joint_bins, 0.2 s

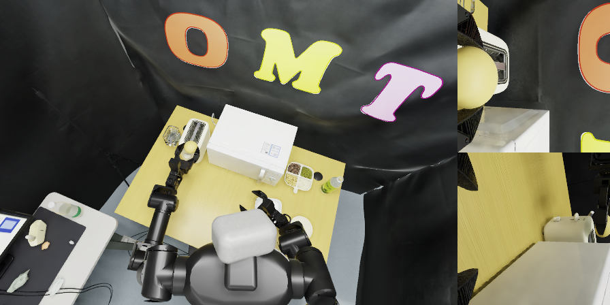R joints 29 -20 10 -132 5 30 33, 338 -61 142, 58 64 -50, 74 -67 0, 92. L joints -1 24 -6 -98 23 11 -6, 599 235 213, 95 -28 -16, -28 -96 0, 70. Camera 56 43 1343, 41 -1 -91, 2 -100 2

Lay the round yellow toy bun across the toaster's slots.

128 128 128 128 128 128 128 255 114 125 125 143 126 127 125 79
